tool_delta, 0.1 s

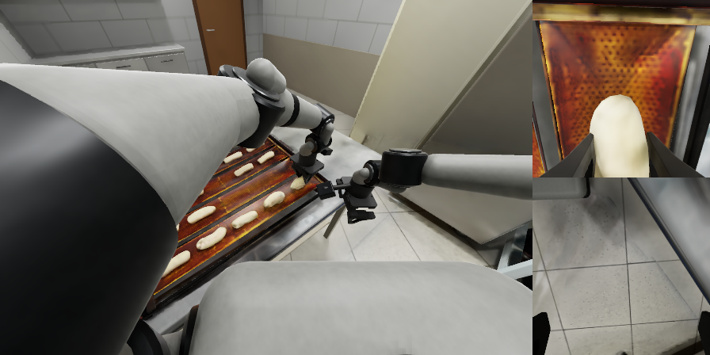R 250 446 297, 2 100 3, 1 -3 100, 89. L 140 461 438, 6 100 4, 59 0 -81, 30. Base. Camera 568, 0 72 69, 100 0 0

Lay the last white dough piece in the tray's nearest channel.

R500500500500500500500 L501501503500500500499 B500500500
